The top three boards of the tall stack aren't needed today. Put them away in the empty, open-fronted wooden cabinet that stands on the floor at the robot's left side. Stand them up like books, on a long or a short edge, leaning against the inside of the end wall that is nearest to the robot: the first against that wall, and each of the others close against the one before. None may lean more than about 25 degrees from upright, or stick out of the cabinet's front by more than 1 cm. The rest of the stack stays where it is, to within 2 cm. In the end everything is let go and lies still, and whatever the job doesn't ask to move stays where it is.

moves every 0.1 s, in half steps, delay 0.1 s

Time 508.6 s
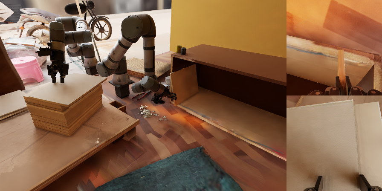C529 R379598467498588453408516536061 L558663528567564537435526571012

R517502492 L544500547
R510502496 L536500538
R506502497 L529500531
R504502499 L519500520
R504502499 L512500513
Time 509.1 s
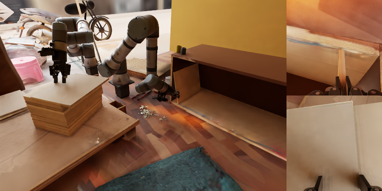C529 R381598467497588452408517536061 L564663534567564537435526571012

R501502499 L507500507
R501502499 L504500504
hold
hold
hold
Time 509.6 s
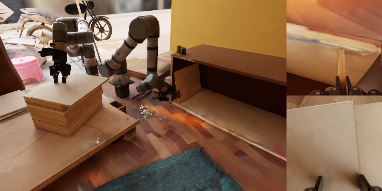C529 R381598466497588452408517536061 L565663535567564537435526571012

hold
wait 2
R487492507 L499500499500500500519
R473482512503498500500 L499500499500500500519
R448476524506498497500 L490496493500500500519
R424470533509498497500 L483494485500500500519
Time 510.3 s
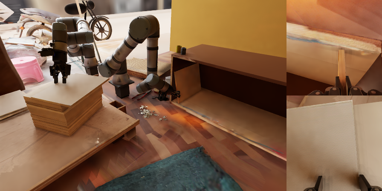C529 R380597467498588453408517536061 L565663535567564537435526571018

R414474540510498496500 L468486472500500500513
R409478544513496496500 L457478460
R417484543510496496500 L447468446499502501500
R422486540510498496500 L437458433498504504500
R435490533509498497500 L431444414495512513500
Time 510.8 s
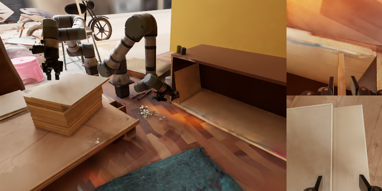C529 R368594473500591458408517535061 L559660529566565537435526571031

R447490528506498497500 L424434399494518520500
R463492519 L415422380489530532500
R476494512 L405412367484540542500
R486496508 L391404358479552550500
R491496505 L379396356473562556500
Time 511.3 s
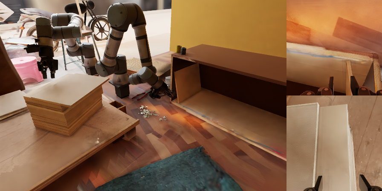C529 R362594476502592460408517535061 L547650512560576525442520579031

R493496504 L369394363467570558500
R494496503 L361394370461574558500
R497496500 L354396382457578557500
L352400392454578554500
L349404403452580554500
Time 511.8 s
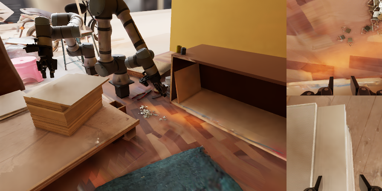C529 R361593477502592460408517535061 L527635492536593490468522592031

L347408413449580551500
L347412421447580549500
L347416427446578548500
L347420433443578548500
L346422436443576548500
